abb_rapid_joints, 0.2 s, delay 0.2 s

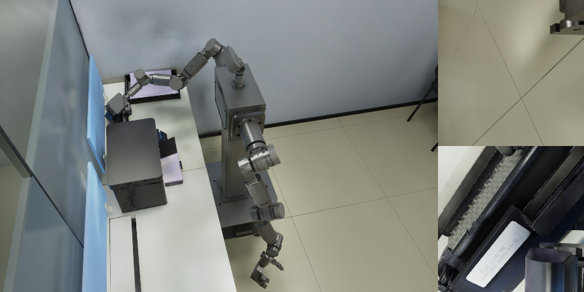R joints -41 97 -51 48 30 -51 80, 648 -449 54, -7 -26 -96, -100 0 7, 40, tips -59 -71 132, -73 -122 140, -45 -134 135, -5 -90 65. L joints -68 -70 -160 -1 -82 -41 7, -88 617 -340, -84 43 -33, 47 29 -83, 123, tips -62 49 146, -92 187 128, -70 213 122, -11 105 32. Torso joints 10. Base. Camera 372 1270 1636, -14 -64 -76, -98 21 0
T_ROB_R: MoveAbsJ [-41.4,96.9,-50.6,48.3,30.2,-51.4,80.2], vmax, fine, tool0;
T_ROB_R: g_MoveTo 39.7;
T_ROB_R: Set_thumb [-58.8,-70.5,132.3];
T_ROB_R: Set_index [-72.7,-122.0,139.6];
T_ROB_R: Set_middle [-45.5,-133.7,135.0];
T_ROB_R: Set_ring [-5.4,-90.2,64.8];
T_ROB_L: MoveAbsJ [-68.0,-70.1,-159.7,-0.8,-81.7,-40.8,7.1], vmax, fine, tool0;
T_ROB_L: g_MoveTo 123.1;
T_ROB_L: Set_thumb [-61.5,49.2,146.1];
T_ROB_L: Set_index [-91.7,187.1,127.6];
T_ROB_L: Set_middle [-70.2,213.4,121.9];
T_ROB_L: Set_ring [-11.1,104.8,32.5];
Set_torso [10.4];
Set_base [0.0,0.0,0.0];

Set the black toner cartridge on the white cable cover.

T_ROB_R: MoveAbsJ [-41.5,96.5,-50.7,47.3,31.1,-50.7,79.4], vmax, fine, tool0;
T_ROB_R: g_MoveTo 0.0;
T_ROB_R: Set_thumb [-58.9,-70.4,132.5];
T_ROB_R: Set_index [-72.2,-121.1,139.1];
T_ROB_R: Set_middle [-45.1,-133.1,134.6];
T_ROB_L: g_MoveTo 123.6;
T_ROB_L: Set_thumb [-61.6,49.3,146.1];
T_ROB_L: Set_index [-91.8,187.4,127.5];
T_ROB_L: Set_ring [-11.1,104.8,32.3];
